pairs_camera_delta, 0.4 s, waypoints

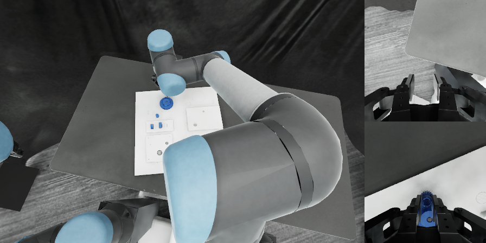R -66 -135 813, 0 37 93, 95 29 -12, 14. L -468 86 494, 0 38 93, 100 -8 4, 29. Camera 758, 0 -37 -93

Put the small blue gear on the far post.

R: position x=+0 y=+2 z=+3 grip=-14 | L: position x=+0 y=+0 z=+0 rotation rx=+0.0 ry=-0.1 rz=+0.0 grip=+1
